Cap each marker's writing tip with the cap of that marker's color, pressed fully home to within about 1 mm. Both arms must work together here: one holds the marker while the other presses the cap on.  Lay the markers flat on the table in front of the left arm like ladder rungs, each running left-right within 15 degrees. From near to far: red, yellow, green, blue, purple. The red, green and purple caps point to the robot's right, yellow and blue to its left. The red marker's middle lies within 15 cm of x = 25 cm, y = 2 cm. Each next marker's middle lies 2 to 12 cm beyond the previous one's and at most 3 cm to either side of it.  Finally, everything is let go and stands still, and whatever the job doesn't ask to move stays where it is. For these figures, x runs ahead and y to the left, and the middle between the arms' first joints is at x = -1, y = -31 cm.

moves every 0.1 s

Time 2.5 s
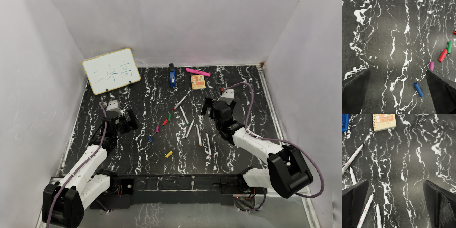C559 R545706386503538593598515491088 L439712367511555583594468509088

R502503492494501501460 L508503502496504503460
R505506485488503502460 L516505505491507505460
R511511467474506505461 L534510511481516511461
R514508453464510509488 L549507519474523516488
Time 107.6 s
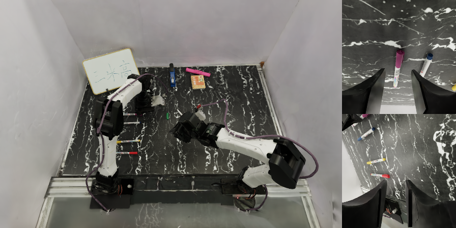C559 R494708350455570555569566472030 L449728392501600503515503401040

L549487495503446496500
L554499492501440495500
L553505492500436495500
L552504495501434494500
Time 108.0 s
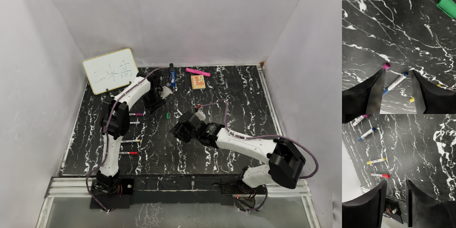C559 R494708350455570555569566472030 L463727392503600508561504421040

L553500497503433494500
L554499498503432494500
L552499499504436495500
L549501499503440495500
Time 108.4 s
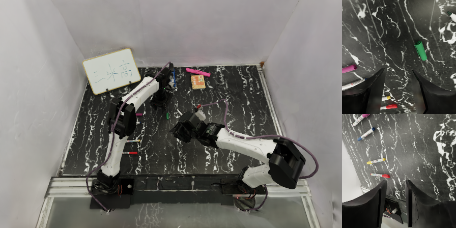C559 R494708350455570555569566472030 L476726392503599514592502461040

L535502498501454497500
L524501499501467498500
L513501500500479500500
L507500500500487501500
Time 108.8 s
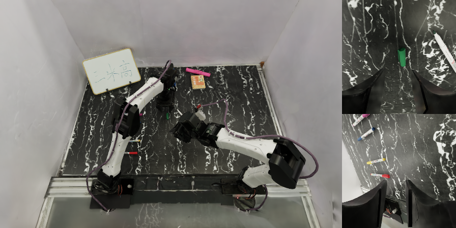C559 R494708350455570555569566472030 L484726392501599516600499497040

L507501500500492501500
L506501499500495501500
L506502499500497501500
L506502499
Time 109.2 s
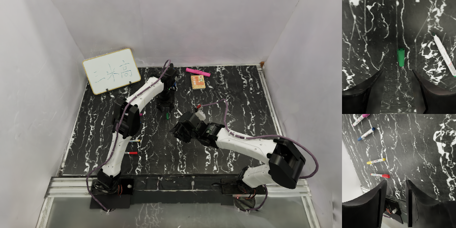C559 R494708350455570555569566472030 L484726392500599516600499501040

L505501499
L504501499
hold
hold
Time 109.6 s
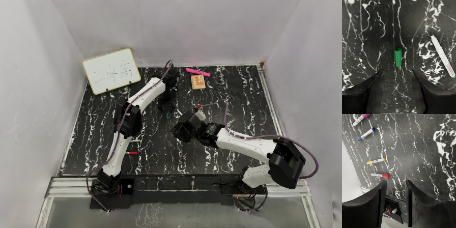C559 R494708350455570555569566472030 L485727391499599516600500502040

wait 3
L499509503
L499519504
L499525504
L499530503
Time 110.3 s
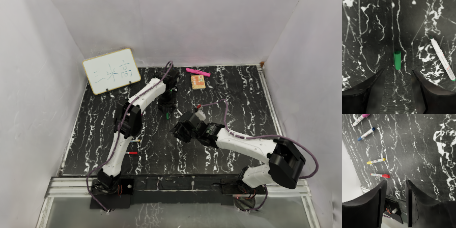C559 R494708350455570555569566472030 L485729392499599516600500502040

L499529501
L499525502
L499520503
L499518503
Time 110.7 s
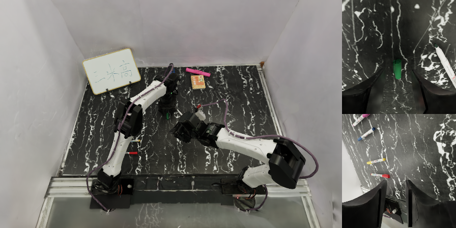C559 R494708350455570555569567472030 L486734392499599516600500502040

L499515502
L498513500
L497511500
L497510499
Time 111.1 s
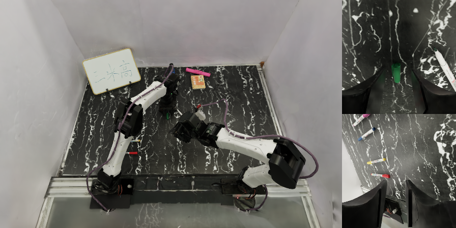C559 R494708350455570555569567472030 L486735392500599516600500502040

L497509499
L497509499
L497508499
L499505500
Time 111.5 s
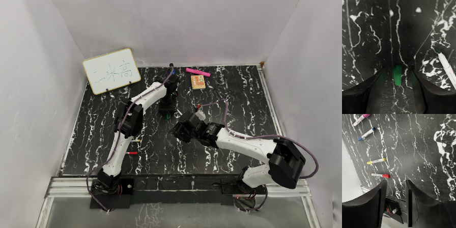C559 R494708350455570555569567472030 L485737392499599516600500502040

L500502500
L500502500
L500502500501500500460
L500502500500500500460
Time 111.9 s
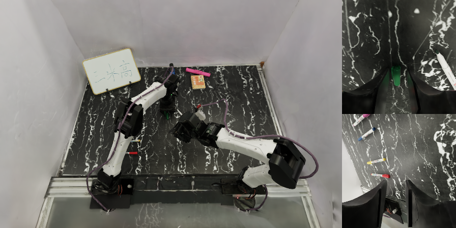C559 R494708350455570555569567472030 L486737392500599516600499502020

L498502499500500501473
L496502498499500502488
L496502498499500502488
L496502498499500502488
L496502498
L496502498
L496502498
L496502498
R502503507500495496506 L496496498
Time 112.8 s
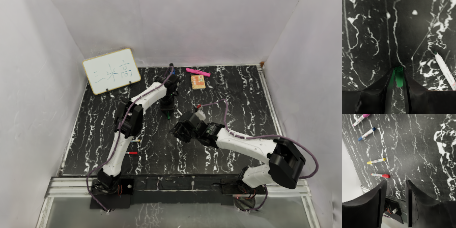C559 R494708350455570555569567472030 L486737392501599517600499502012

R504505513500490492506 L496490498
R509513529498478482505 L496476498499501501490
R515527541496467472500 L495462497
R520538546494457464500 L488453497499507494490
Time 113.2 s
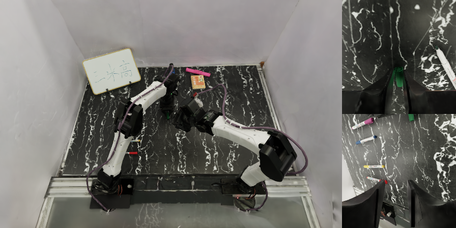C559 R495706363456574550580558483036 L486734392500599515600500502012

R524544542492450460500 L481450496498512487490
R526544536490445458500 L466451489495521476490
R529542533489444457500 L456446486494528466490
R532541529489446458500 L458445486495532460490
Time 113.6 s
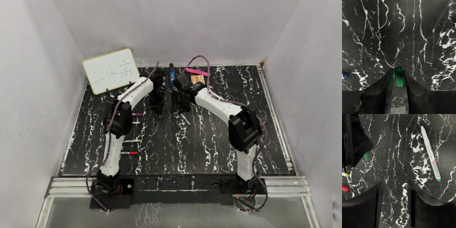C559 R497713382466587535594530515036 L475728389512599507599488492012

R537540523488450459500 L466448488498535457490
R536533508488461467500 L485459487499530465490
R534526498488472474500 L498469481499525473490
R531519487489483481500 L509474482500518482490
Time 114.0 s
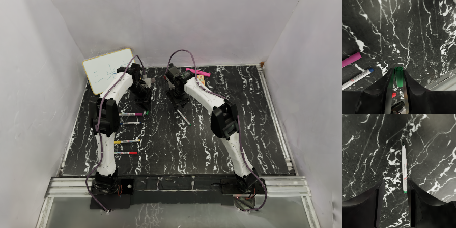C559 R501721393483596521585504552036 L462719389542591497586459471012

R524512487491490487500 L513477486500512486490
R518512488492494491500 L511478490501507490490
R514513491493497493500 L509480493500504492490
R512513493494498495500 L509480494501503493490
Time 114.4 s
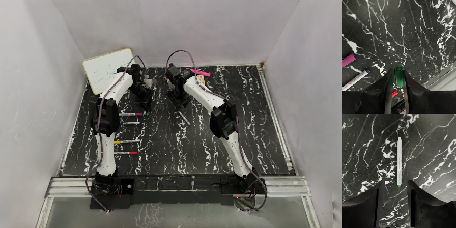C559 R503720391487597518582501557036 L463719387546589495583455466012

R511514493494499495500 L508480494501503493490
R510514494494499495500 L507481496501502493490
R508511494495499496500 L506483498502502495490
R504507496497500498500 L504485501503501497490
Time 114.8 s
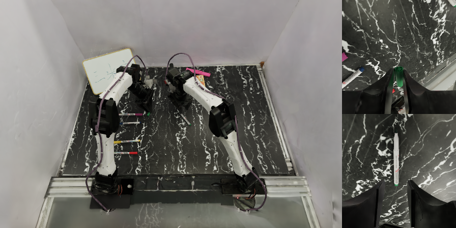C559 R506724390491599512582500558036 L465716385550586492579450465012

L503489503503500498490
R499496500 L501494503
R499496501
R499496501 L499502501
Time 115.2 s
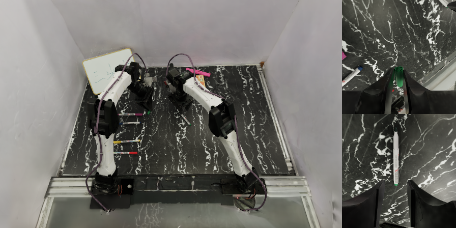C559 R506725390492599512582500558036 L465713386552585494578450464012

R499496500 L499503501
R499497500 L499503501
R499497500 L499503501
R499497500 L499503501
R499497500 L500503501
R499497500 L500503501
R499497500 L500503501
R499497500 L499503501
R499497500 L499503501
R499496501 L499503501
R499496501 L500503501
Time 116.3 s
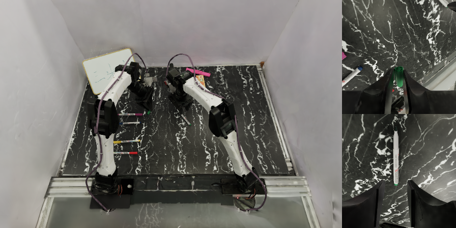C559 R506725390492599512582500558036 L465713386552585494578450464012

R499497501 L500503501
L499502501
L499502501
L499502500
R497512502 L500502500
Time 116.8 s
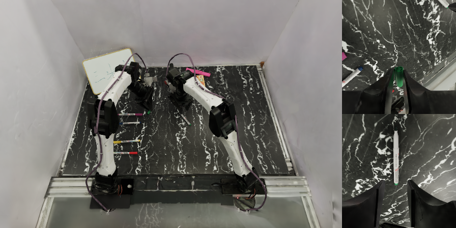C559 R506724390491599512582500558036 L465713386552585494578450463012

R495524504500502500500 L500502500
R496533503 L499502500
R497539502 L499502500
R498535501 L499502500
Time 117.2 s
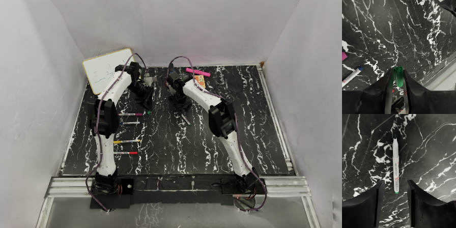C559 R506731390491599512583500556036 L465713386552585494579450464012

R497529502
R497522503
R497520502
R498517500
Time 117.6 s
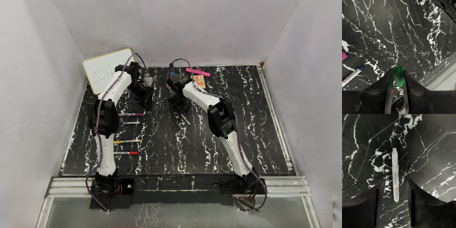C559 R505734391490599514583500556036 L465713386551586494579450464012

R499515498
R500514497
R501514496
R501513496
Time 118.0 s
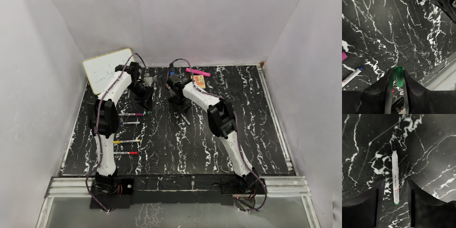C559 R505735391490598515583500556036 L465713386551586494579450464012

R501513496
R501512497
R501511497
R501511497
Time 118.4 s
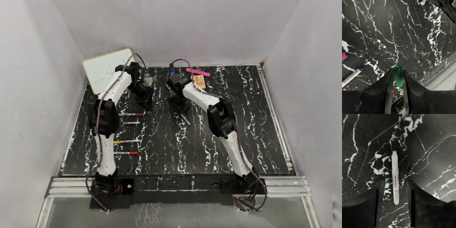C559 R505736391490598514583500556036 L465714386551586494579450464012

R501510497
R501508498
R501505499
hold
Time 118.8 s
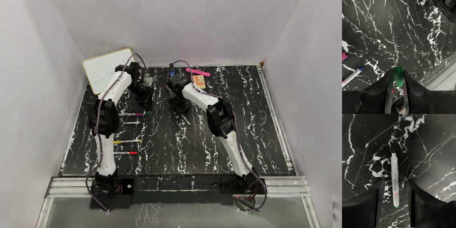C559 R506738391491599513583500556036 L465714386551586494579450464012

hold
R500501500500500500464
R500501500500500500464
R500501499500500500477
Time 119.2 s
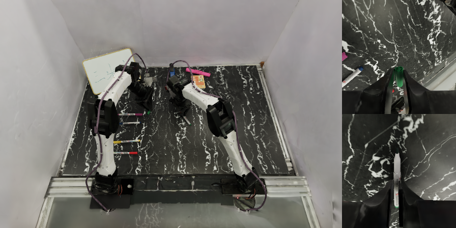C559 R506738391491599513583500556009 L465714386551586494579450464012

R500502499500500500492
R500501499500500500492
R500501500500500500492
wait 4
R500495500
R500489500
R499475499
R498461498500501502492
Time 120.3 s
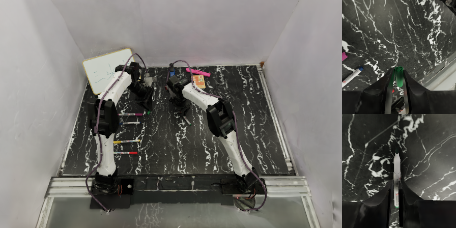C559 R506737391491599513583500556009 L465714386551586494579450464012

R490455493500505507492
R483456486500510512492
R474462476499516519492
R465460469500520525492
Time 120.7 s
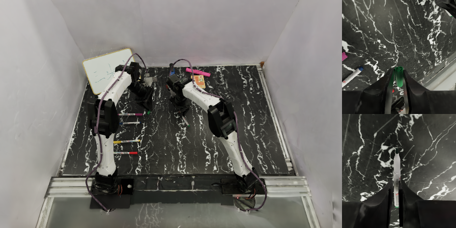C559 R504733386488599509588506547009 L465714386551586494579450464012

R453456468503524533492
R444454472505528538492
R435453472506532543492
R428453472505536547492
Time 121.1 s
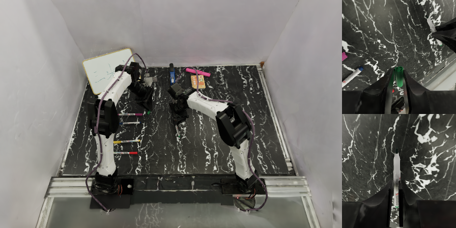C559 R494730371467594514593529523009 L465714386551586494579450464012

R422452470505539551492 L510500500
R418448470505541554492 L520501500
R419444477506541555492 L531501495
R423439485506541555492 L539500491
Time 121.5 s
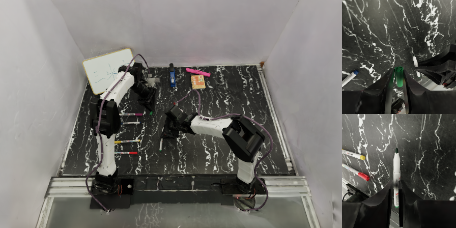C559 R479730355447580526583556496009 L468714386551586493579450464012

R442439506507535547492 L528498488
R460440522507529539492 L514497487
R477442531507520529492 L502493493502498500490
R488449533507514521492 L498486500505498499490
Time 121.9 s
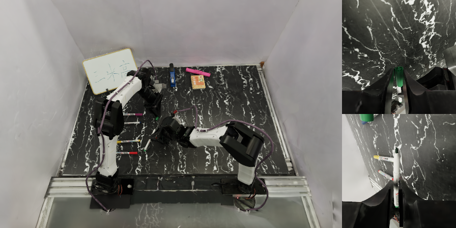C559 R465724352434561544557579477009 L476719380550586488579449465012

R493460523506508514492 L499480505507498499490
R496466517506505510492 L499480505507498499490
R496469512506504508492 L499481503506499499490
R496471511506503507492 L499482503505499499490
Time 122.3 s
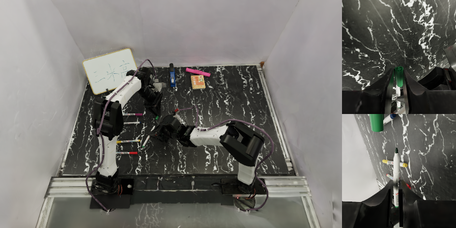C559 R465722355433558547553581475009 L476718381550586490579450464012

R496471510506503507492 L499484502505499499490
R496471510506502507492 L499489502503499499490
R496472509505502507492 L499495501
R497476507504501506492 L499502501
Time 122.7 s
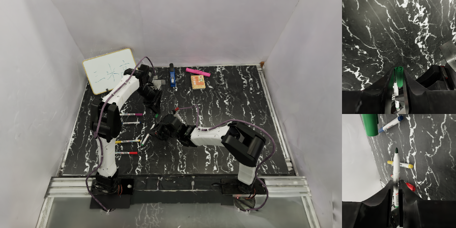C559 R464718356432554550549584477009 L476713381551586494578450463012

R498483505503501504492 L499504501
R498492503 L499504501
R498499501 L499504501
L500504501
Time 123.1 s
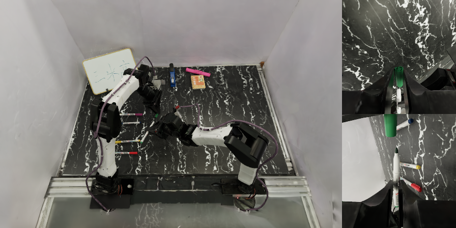C559 R464714357431551552547586478009 L476713381551586494579450463012

L500504500
L501504500
L501504500
L501504500
L501503500
R499502500 L501503500
R500503499 L500503500
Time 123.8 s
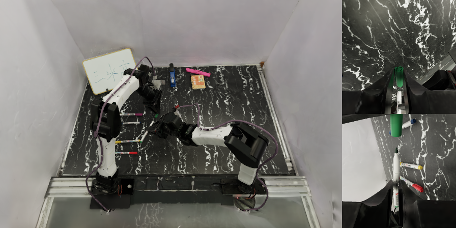C559 R463713358431550552546586479009 L476714381551586494579450463012

R500504499
R501505499
R501504499
R501504499
R501504499
R501504499
R502505501
R503505503
R505506506
R506505507
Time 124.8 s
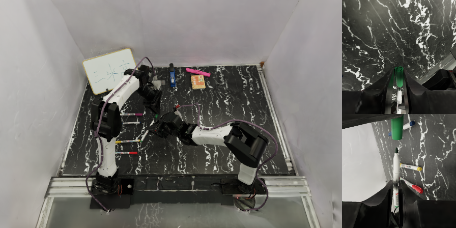C559 R464714359431550552546586478009 L476714381551586494579450464012

R504504505
R502503501
R500504498
R500503498
R500503498
R500503498
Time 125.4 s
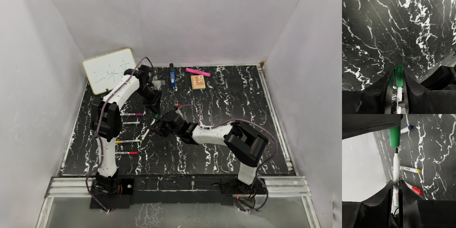C559 R465714360432551552546586477009 L476714381551586494579450464012

R500503499
R501502499
hold
hold
